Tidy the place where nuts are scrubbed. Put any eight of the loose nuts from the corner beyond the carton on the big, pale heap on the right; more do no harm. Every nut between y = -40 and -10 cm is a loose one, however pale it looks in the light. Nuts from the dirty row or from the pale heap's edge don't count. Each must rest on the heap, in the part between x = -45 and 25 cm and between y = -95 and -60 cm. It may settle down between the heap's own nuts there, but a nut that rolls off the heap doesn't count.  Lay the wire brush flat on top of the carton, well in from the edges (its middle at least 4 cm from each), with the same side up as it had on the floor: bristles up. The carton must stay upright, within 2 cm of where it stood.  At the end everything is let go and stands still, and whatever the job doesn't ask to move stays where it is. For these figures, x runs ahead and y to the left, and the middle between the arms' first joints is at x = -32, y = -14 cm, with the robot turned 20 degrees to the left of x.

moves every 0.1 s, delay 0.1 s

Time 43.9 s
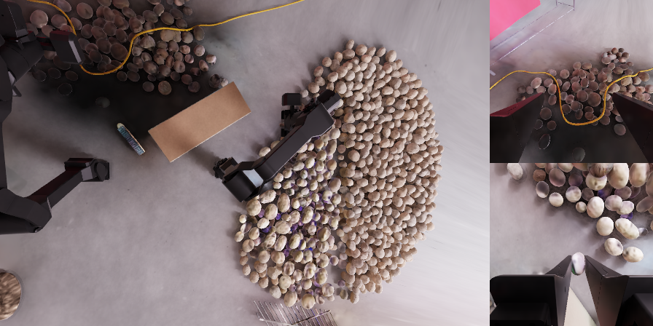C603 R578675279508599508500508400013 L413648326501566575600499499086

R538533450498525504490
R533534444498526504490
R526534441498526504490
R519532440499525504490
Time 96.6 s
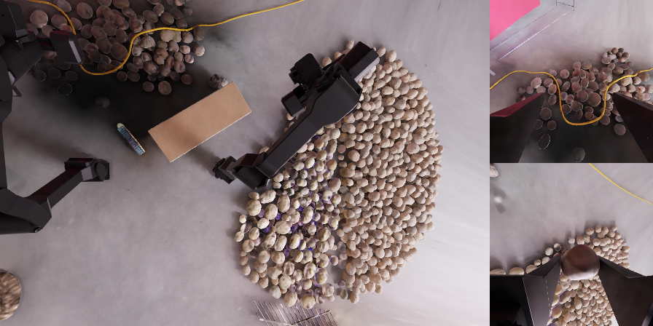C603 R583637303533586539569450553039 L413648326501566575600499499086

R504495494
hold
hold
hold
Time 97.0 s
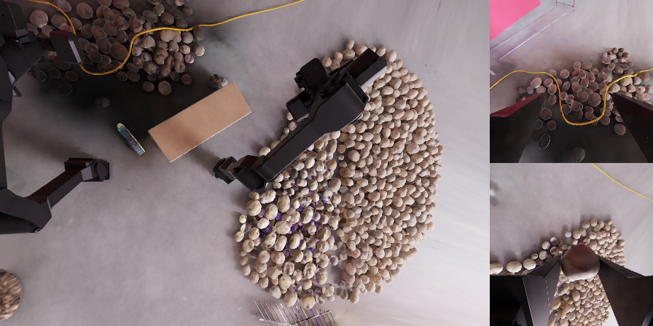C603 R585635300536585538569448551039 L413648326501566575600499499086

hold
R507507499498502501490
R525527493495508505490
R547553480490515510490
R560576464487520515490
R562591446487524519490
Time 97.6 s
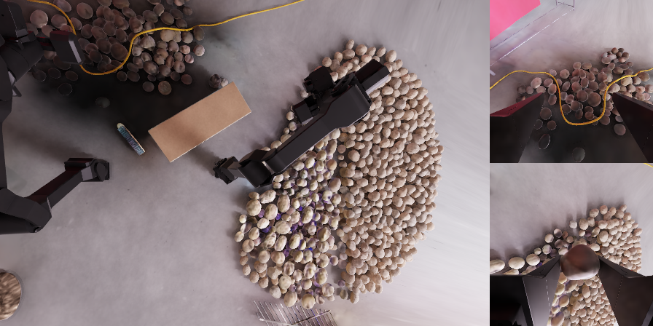C603 R597649295532591526579460546039 L413648326501566575600499499086

R553599431487525522490
R537597423489525522490
R519586426492522520490
R505567439495518516490
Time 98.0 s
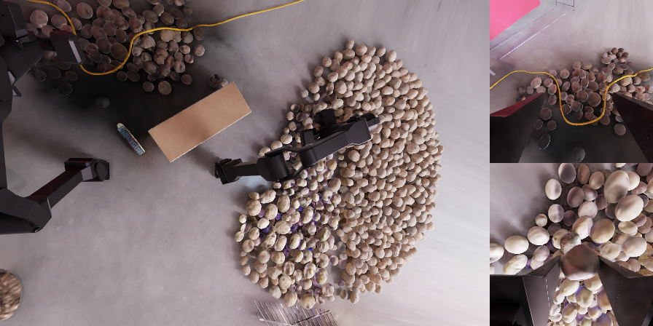C603 R615686268508600502598492519039 L413648326501566575600499499086

R499541462498511510490
R499516485499504504490
R500503498
hold
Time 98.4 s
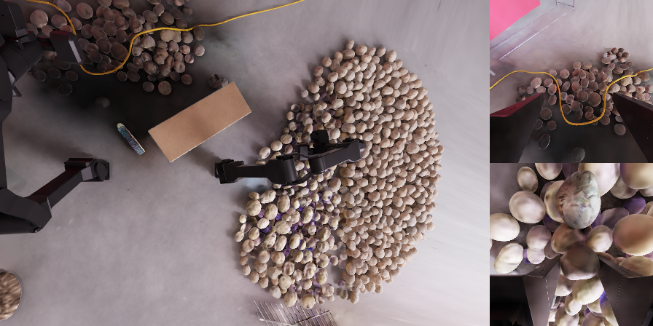C603 R615700255496600499600504506039 L413648326501566575600499499086

hold
hold
hold
R500499500500501500518
R500499500500501500518
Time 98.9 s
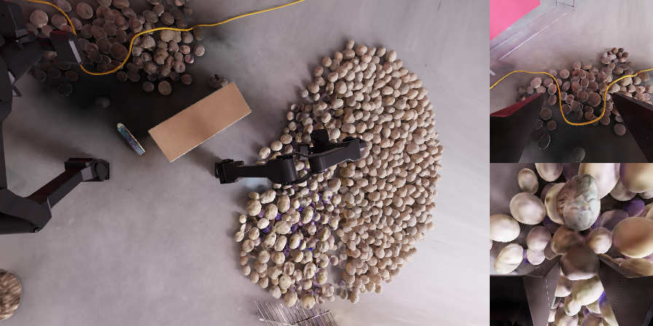C603 R615700255496600499600504506039 L413648326501566575600499499086

R500500500500500500515
hold
hold
hold
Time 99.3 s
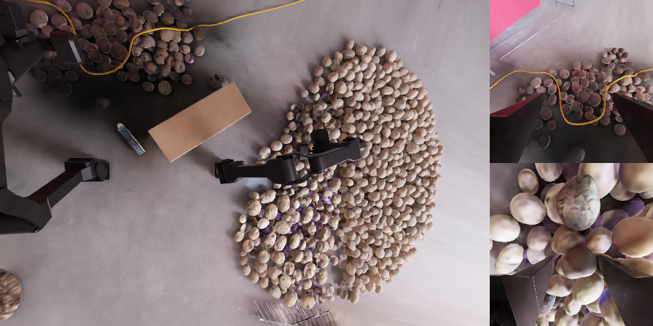C603 R615700255496600499600504506056 L413648326501566575600499499086

hold
R500492502
R500484504
R501475512501505499500
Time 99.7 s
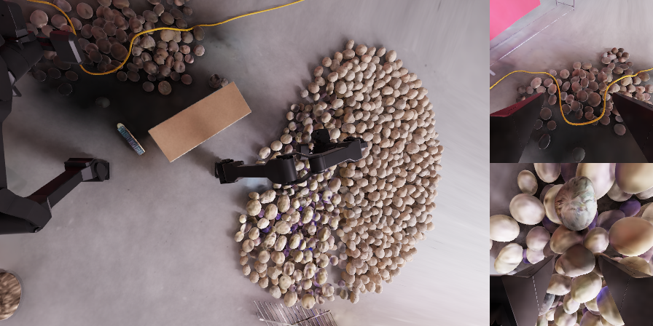C603 R616698255496600499600504506056 L413648326501566575600499499086

R501472518501510499500
R501474521501510498500
R500479520501508498500
R500490512501504499500
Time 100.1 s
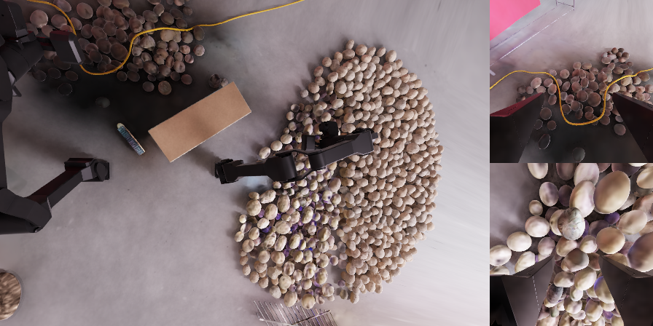C603 R616688262498600499600502495056 L413648326501566575600499499086

R500497504
hold
hold
hold
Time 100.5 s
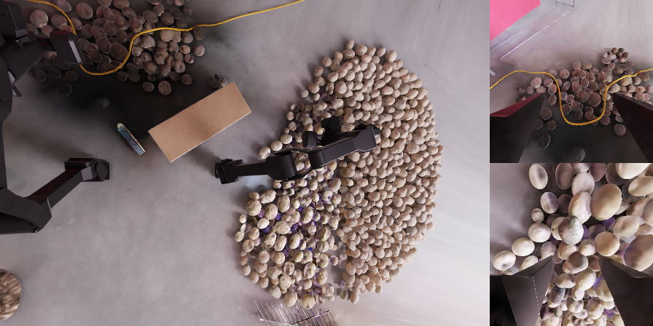C603 R616686264499600500600501492056 L413648326501566575600499499086

hold
R499500504
R497501515501497499500
R495503530502494499500
R490505545503492499500
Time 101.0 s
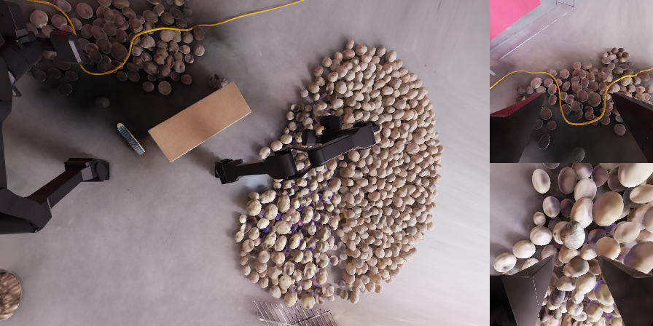C603 R615687268499600500600501496056 L413648326501566575600499499086

R485505557505490499500
R477506568506488499500
R467507575507486500500
R455508580507484500500
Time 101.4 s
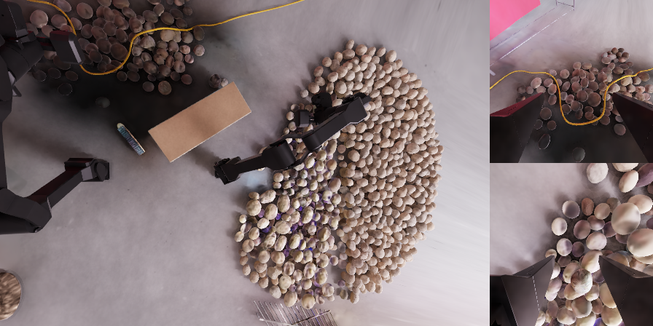C603 R608689291500600507599499511056 L413648326501566575600499499086

R445509582507483501500
R433508581508482502500
R423508576508481503500
R414508568508481504500
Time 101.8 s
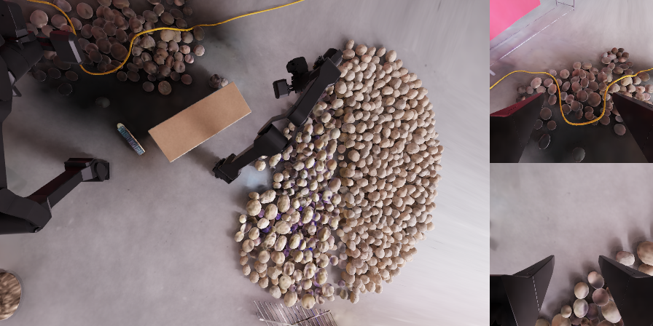C603 R585692323496599517594498534056 L413648326501566575600499499086

R407508559507481505500
R404506549506482505500
R404506538505482506500
R408505527504483506500
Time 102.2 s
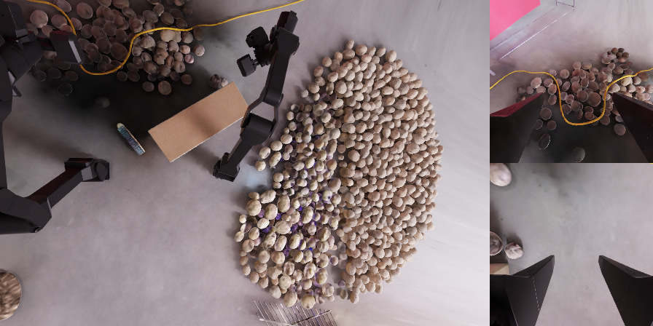C603 R548695345485596523582499557056 L413648326501566575600499499086

R415504518503485506500
R425504510502488505500
R439504505502490504500
R455503502501493503500
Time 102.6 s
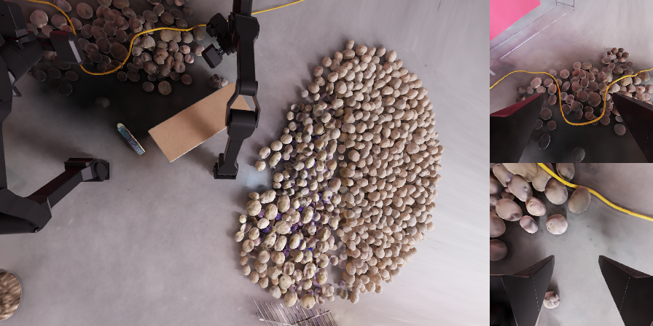C603 R516697352473593523569502572056 L413648326501566575600499499086

R474502500500496502500
R490501500
hold
hold
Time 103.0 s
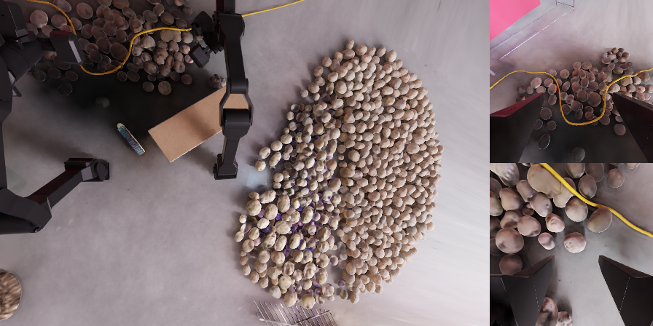C603 R506698352470593522565503576056 L413648326501566575600499499086

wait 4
R498505502
R496510503
R496514503
R496513504
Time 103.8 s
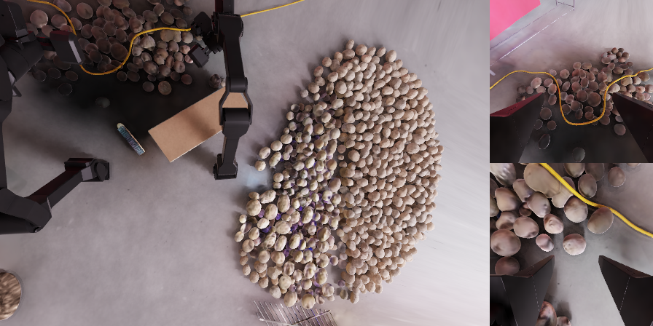C603 R506700353470593522565503576056 L413648326501566575600499499086

R496512504
R496511503
R497510502
R498509502
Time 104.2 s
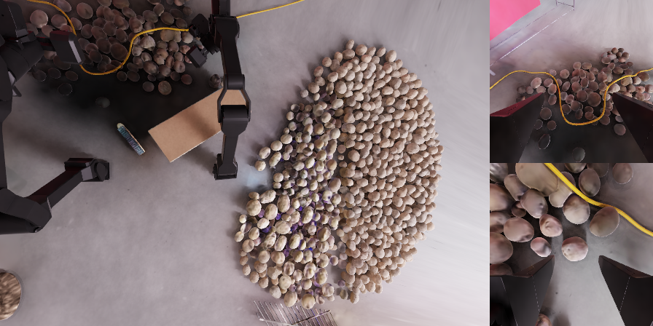C603 R504705354470593522565503576056 L413648326501566575600499499086

R497509502
R498508502
R498507501
R499504501
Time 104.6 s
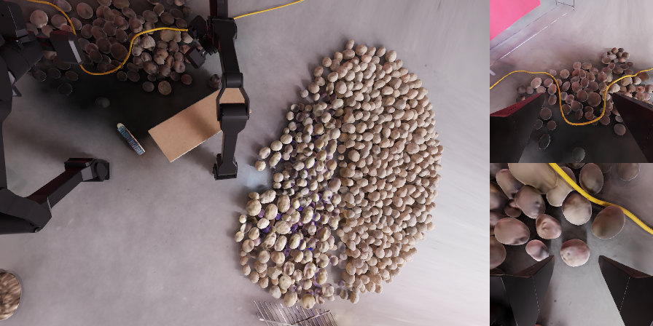C603 R503708355470593522565503576056 L413648326501566575600499499086

R499504501
R498505501
R498505501
R499505501
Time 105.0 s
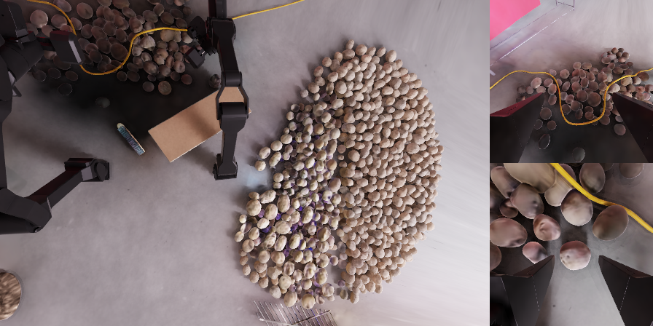C603 R502710355470593522565503576056 L413648326501566575600499499086

R500505501501500499500
R499504501
R498504501
R498504501
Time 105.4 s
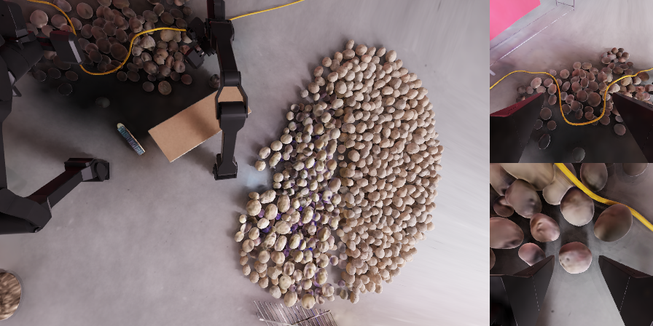C603 R502712356471593523565502576056 L413648326501566575600499499086

R499504501
R499505501
R499505501
R499504501
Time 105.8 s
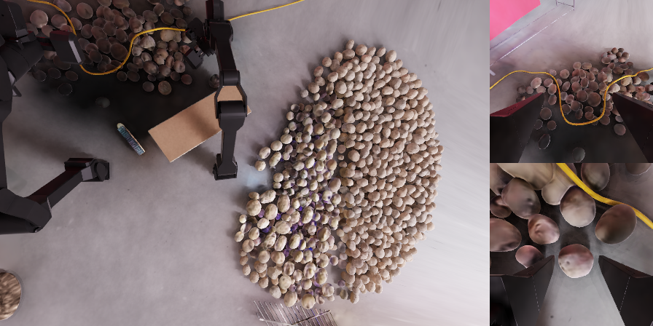C603 R501713356471593523565502576056 L413648326501566575600499499086

R499502501
hold
hold
hold
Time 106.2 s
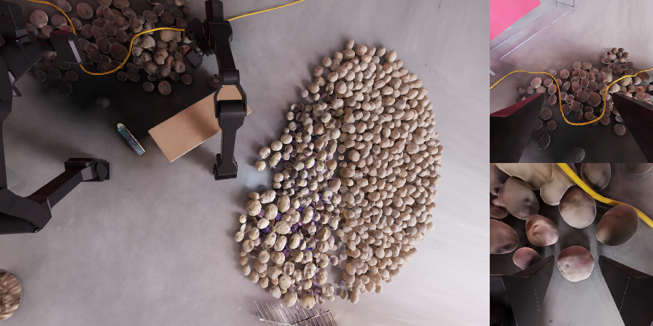C603 R501714357471593523565502576056 L413648326501566575600499499086

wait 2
R500500500500500500465
R501501500500500500465
R500500500500500500480
R500501499499500500483
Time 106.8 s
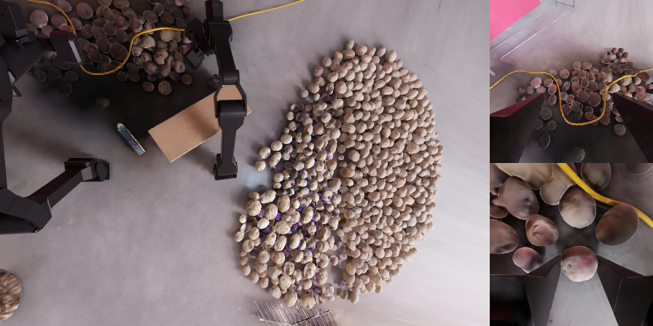C603 R501714357471593523565502576038 L413648326501566575600499499086

R500500500500500500483
R500500500500500500483
R503488498
R506475497500502500490
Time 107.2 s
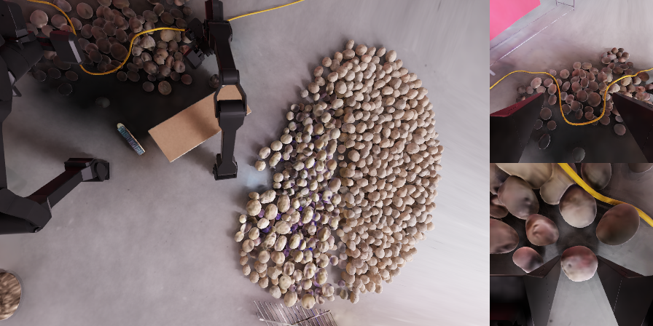C603 R501714356471593522565502576038 L413648326501566575600499499086

R516461491500505499490
R525455484500508498490
R532456476500510498490
R533459473500511498490
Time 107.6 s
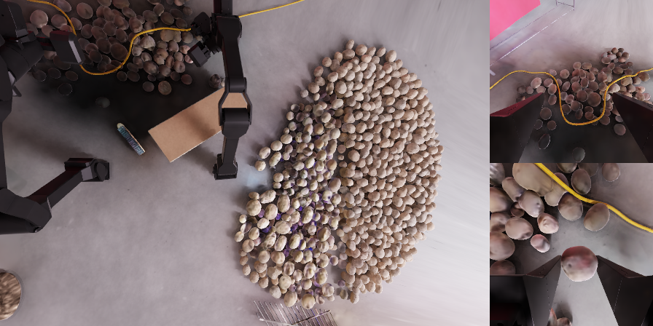C603 R508699352474593525571501570038 L413648326501566575600499499086

R533462469501512498490
R533462468501512498490
R533464466502513498490
R531464464502513497490
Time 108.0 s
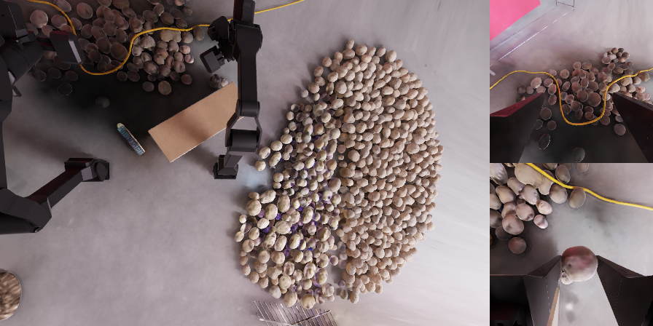C603 R521683341481594530581498558038 L413648326501566575600499499086

R530465463503514497490
R530466463503514497490
R530466462504515497490
R530466461505515497490
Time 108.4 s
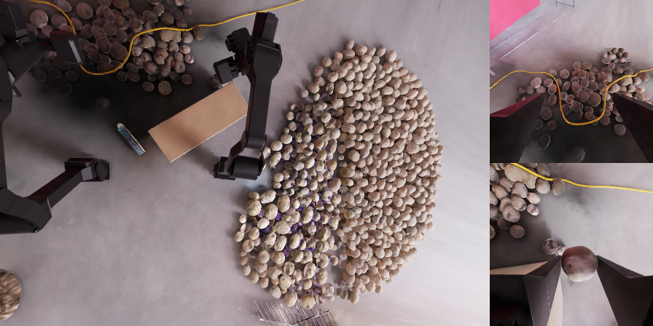C603 R534668326492593536591492541038 L413648326501566575600499499086

R529466460505516497490
R528466460506516497490
R528467459506517497490
R527466459506518496490
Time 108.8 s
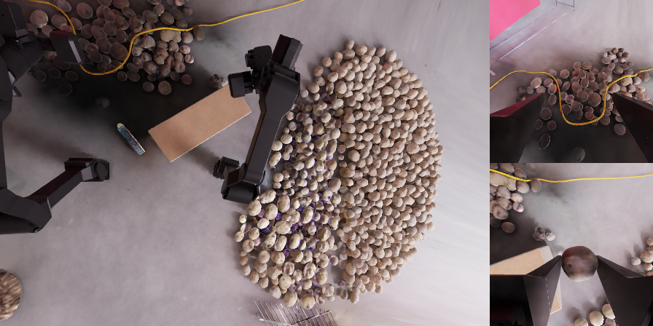C603 R545655311505590544597485519038 L413648326501566575600499499086

R527467460506519496490
R526467461507519496490
R525469462506519496490
R523470463505519496490
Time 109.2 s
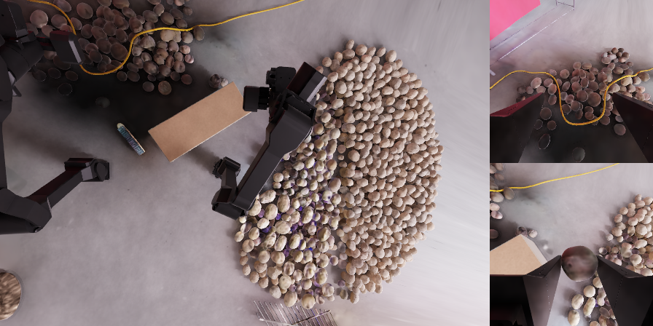C603 R556642296522585548598480492038 L413648326501566575600499499086

R519474467504517496490
R517479472504515497490
R509488485502508498490
R502495495
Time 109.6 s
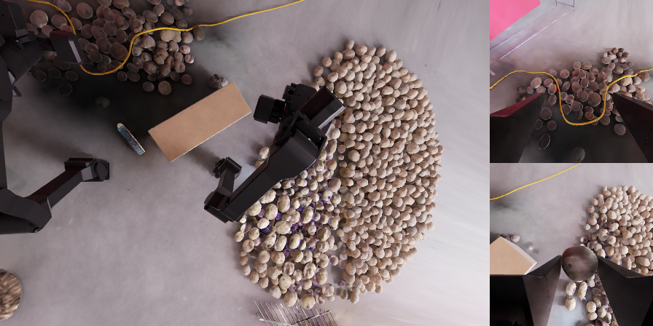C603 R564632284537581546592476470038 L413648326501566575600499499086

hold
hold
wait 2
R503501499
R508504498499503501490
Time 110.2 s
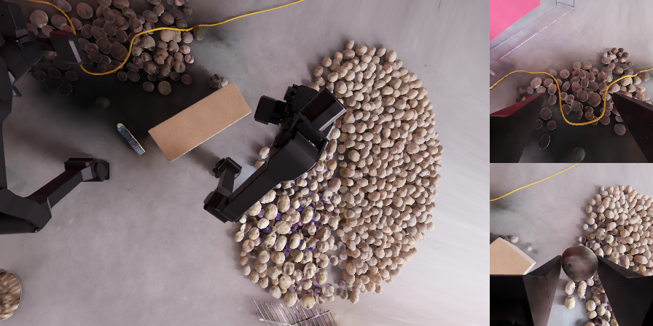C603 R564631284537581546592475468038 L413648326501566575600499499086

R516508495498506502490
R524513492496509503490
R531516487495512503490
R537521482493514504490
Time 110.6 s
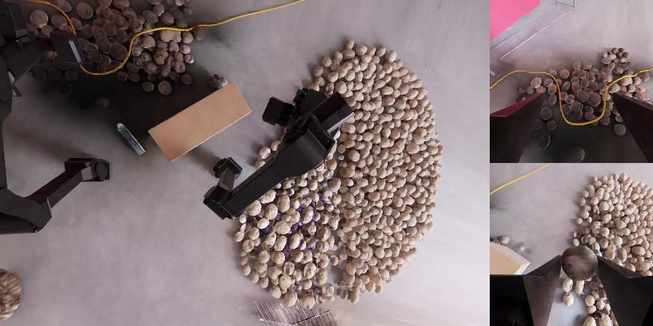C603 R571635281539583539589477460038 L413648326501566575600499499086

R541524474493516505490
R544528466493517507490
R544530458493519508490
R542533450493521509490
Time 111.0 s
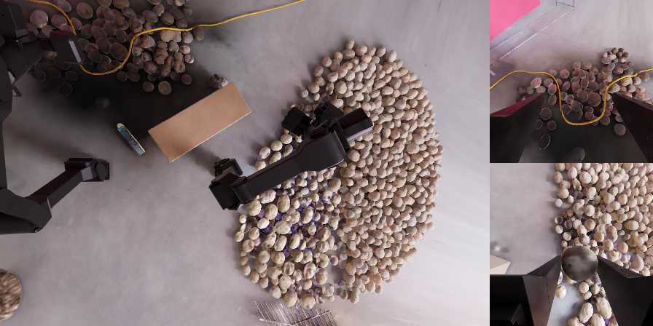C603 R588645270539589522579479443038 L413648326501566575600499499086

R538536442494522510490
R533538434495522510490
R525539429497522511490
R516539425498522511490
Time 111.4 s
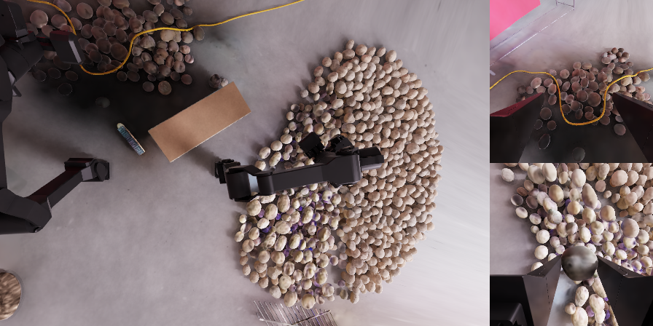C603 R602659246531595504561484422038 L413648326501566575600499499086

R506539424499522512490
R497539425500521512490
R489538428501521511490
R482536433502520510490
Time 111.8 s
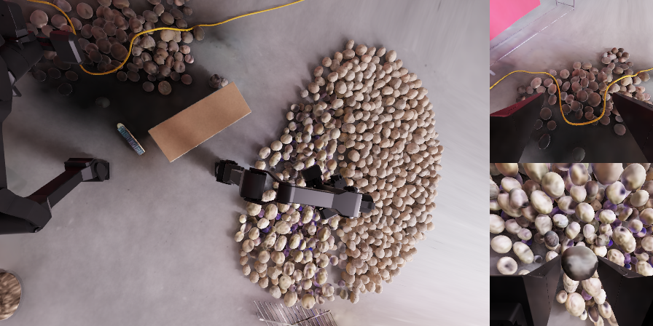C603 R604674216515599497537491407038 L413648326501566575600499499086

R477534440503518509490
R474530448504516508490
R473527455504515507490
R474523464504512505490
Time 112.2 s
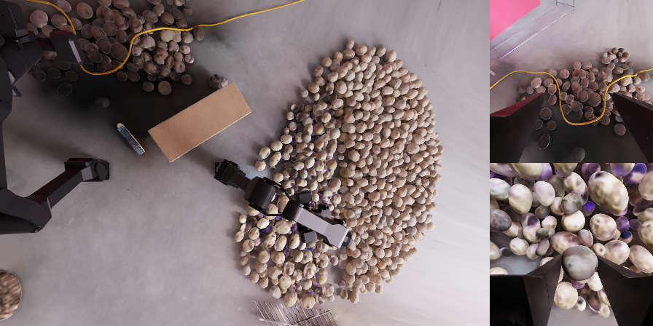C603 R595687193502600499513498401038 L413648326501566575600499499086

R477519473503509504490
R482514481502507503490
R490508490502504502490
R496503496
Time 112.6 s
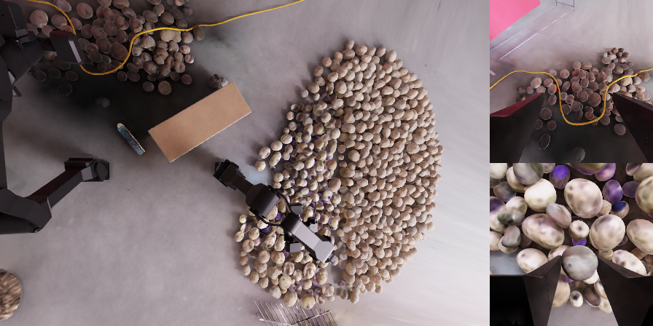C603 R587694183497600503500503400038 L413648326501566575600499499086

hold
hold
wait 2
R500510500
R500526500
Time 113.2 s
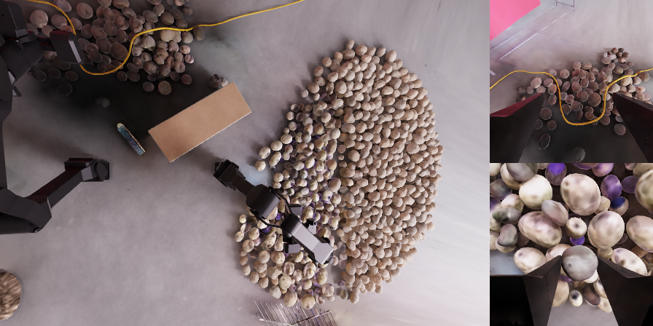C603 R586695183497600503500503400038 L413648326501566575600499499086

R499531501
R500518501
R500504500
hold
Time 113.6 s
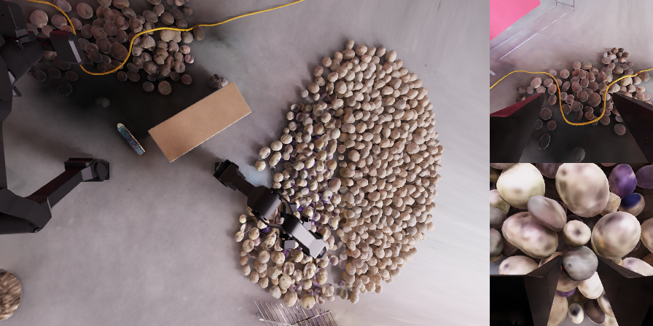C603 R586703183497600503500503400038 L413648326501566575600499499086

hold
hold
hold
R500500500500500500518
R500500500499501500518
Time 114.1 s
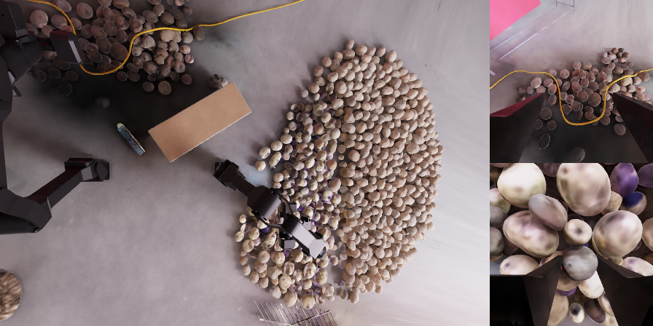C603 R586703183497600503500503400039 L413648326501566575600499499086

R500500500500500500515
hold
hold
hold
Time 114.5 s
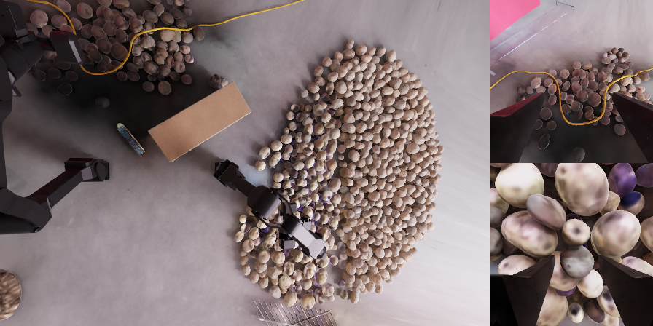C603 R586703182497600503500503400055 L413648326501566575600499499086

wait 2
R500490501500501500500
R500480502
R501466506499507499500
R500459510498513499500
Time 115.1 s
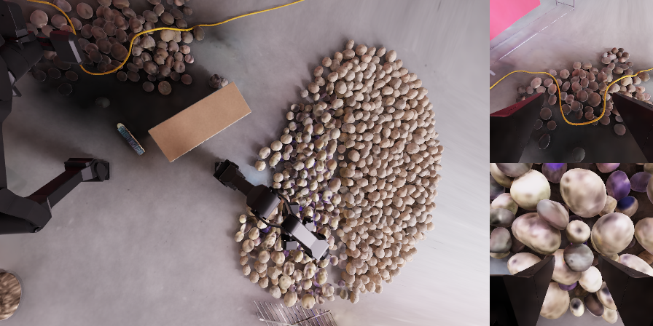C603 R587698184497600503498503400055 L413648326501566575600499499086

R501461513498512498500
R501468513498509498500
R500484508499505499500
R499494502
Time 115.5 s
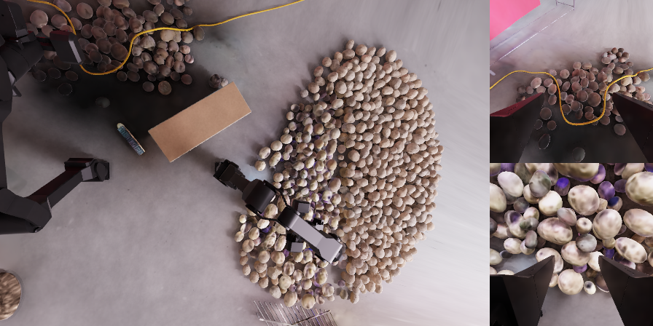C603 R588684189500600501484501401055 L413648326501566575600499499086

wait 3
L500501500
L502503499499502502500
L504506498497505504500
L505509496496508506500
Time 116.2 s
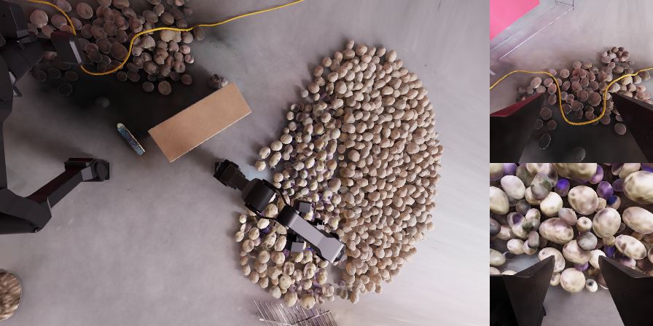C603 R587683189500600501483501402055 L413649326502567574600501497086

L506513495495510508500
L509517494494513510500
L510518492493515511500
L511520491492517512500
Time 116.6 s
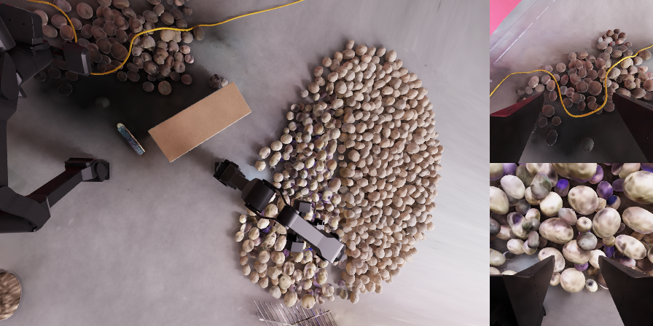C603 R587683189500600501483501402055 L416654323505573569598512481086

L511522489492519513500
L513524487492522513500
L513525485491524514500
L513525483491526514500
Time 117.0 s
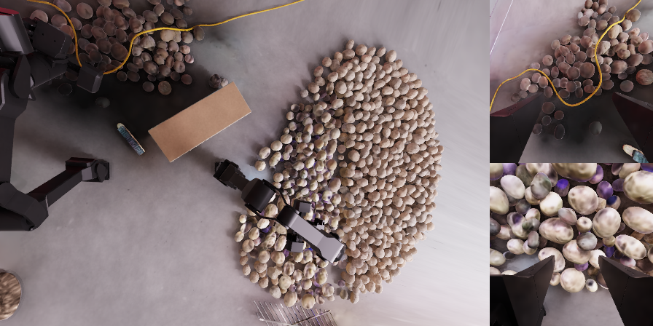C603 R587683189500600501483501402055 L420663318510581558585524453086

L513525482491527513500
L513524480491528513500
L513524478491530513500
L512524477491531512500
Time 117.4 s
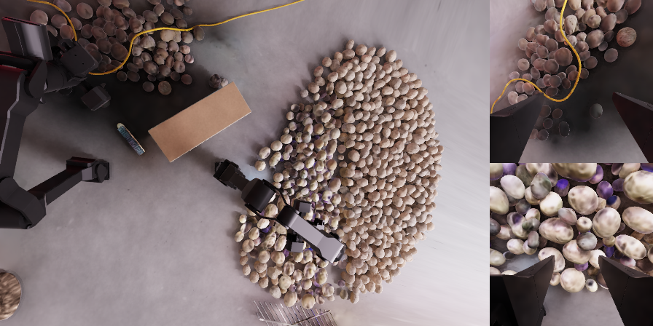C603 R587683189500600501483501402055 L424672311514589543556528422086

L511523476491531510500
L511522475491532509500
L510520475491532508500
L509518474491532507500
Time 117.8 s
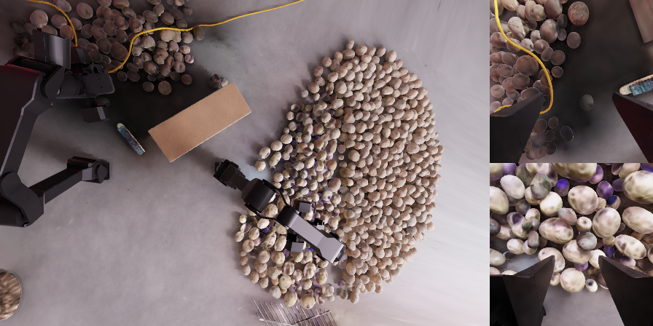C603 R587683189500600501482501402055 L428680301517596524513522403086

L508517474492531506500
L506515474492530505500
L505514475492530503500
L505512476493528502500
